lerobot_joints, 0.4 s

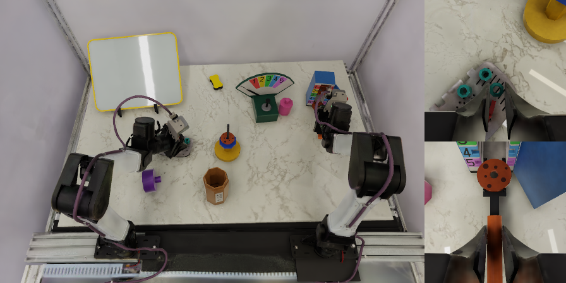R joints -9 103 45 26 0 0, 441 -364 44, 84 -11 -53, -14 -99 -1, 18. L joints -13 91 35 20 34 27, 347 142 59, 53 -69 -50, -81 -58 -5, 17. Camera -165 11 963, 50 3 -87, 0 -100 -3
{"right_j1.pos": -9.0, "right_j2.pos": 102.7, "right_j3.pos": 44.6, "right_j4.pos": 25.8, "right_j5.pos": 0.1, "right_j6.pos": -0.4, "right_grip.pos": 21, "left_j1.pos": -12.7, "left_j2.pos": 91.3, "left_j3.pos": 35.2, "left_j4.pos": 19.7, "left_j5.pos": 33.8, "left_j6.pos": 26.5, "left_grip.pos": 20}

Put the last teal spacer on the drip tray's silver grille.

{"right_j1.pos": -9.0, "right_j2.pos": 102.9, "right_j3.pos": 44.7, "right_j4.pos": 26.2, "right_j5.pos": 0.1, "right_j6.pos": -0.4, "right_grip.pos": 0, "left_j1.pos": -12.2, "left_j2.pos": 93.6, "left_j3.pos": 33.0, "left_j4.pos": 22.3, "left_j5.pos": 36.2, "left_j6.pos": 26.7, "left_grip.pos": 0}
